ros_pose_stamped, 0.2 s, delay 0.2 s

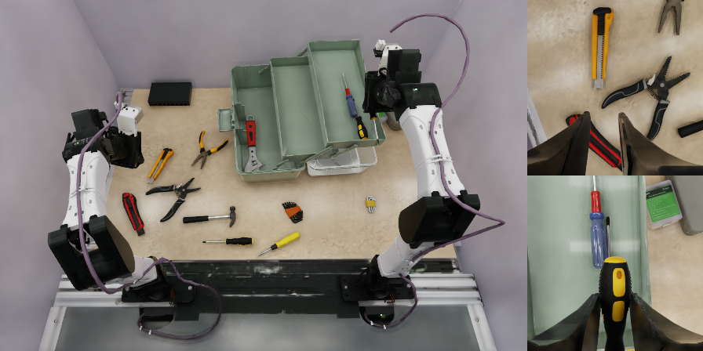R 437 -288 297, 74 2 -68, 4 -100 1, 26. L 337 377 184, 61 -17 -77, -27 -96 0, 28. Camera -161 15 972, 48 -1 -88, -1 -100 0
right_pose: {position: {x: 0.4370, y: -0.2876, z: 0.2970}, orientation: {x: -0.915, y: -0.019, z: -0.402, w: 0.005}}
right_gripper: {position: 0.0258}
left_pose: {position: {x: 0.3369, y: 0.3772, z: 0.1840}, orientation: {x: 0.933, y: -0.127, z: 0.334, w: 0.044}}
left_gripper: {position: 0.0277}

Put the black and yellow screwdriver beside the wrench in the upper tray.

right_pose: {position: {x: 0.4709, y: -0.2538, z: 0.3118}, orientation: {x: -0.905, y: -0.022, z: -0.425, w: 0.012}}
right_gripper: {position: 0.0000}
left_pose: {position: {x: 0.3368, y: 0.3771, z: 0.1839}, orientation: {x: 0.933, y: -0.127, z: 0.334, w: 0.044}}
left_gripper: {position: 0.0281}
